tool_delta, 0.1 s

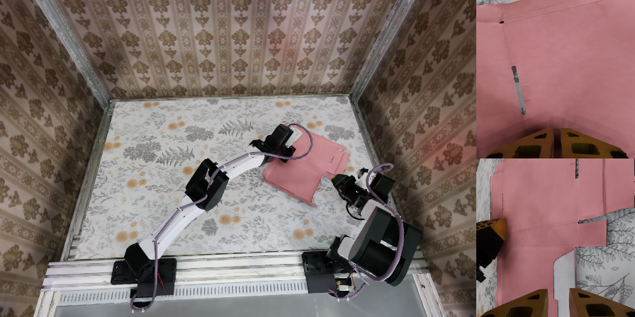R 367 872 436, -31 57 76, 57 75 -33, 11. L 221 920 612, 54 67 51, 69 1 -73, 0. Camera 935, 1 86 52, 100 -1 0

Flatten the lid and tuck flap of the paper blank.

R491500488500494501501 L493500502500497500500
